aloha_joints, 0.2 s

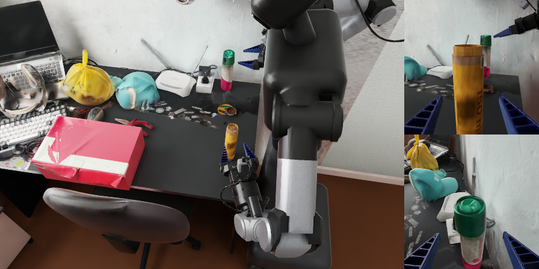R joints 75 -41 9 -136 -57 -35 -118, 159 -364 198, 95 -18 -26, -18 -98 0, 79. L joints 0 53 -67 -90 9 -60 86, 141 50 129, 33 -93 17, -94 -33 0, 70. Camera 138 743 1092, 10 -60 -79, -99 -17 0
[-0.004, 0.929, -1.162, -1.565, 0.162, -1.052, 1.505, 0.68, 1.315, -0.721, 0.160, -2.371, -1.000, -0.610, -2.060, 0.76]

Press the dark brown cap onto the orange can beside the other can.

[0.014, 0.976, -1.155, -1.615, 0.171, -1.054, 1.511, 0.69, 1.315, -0.721, 0.160, -2.371, -1.000, -0.610, -2.060, 0.77]
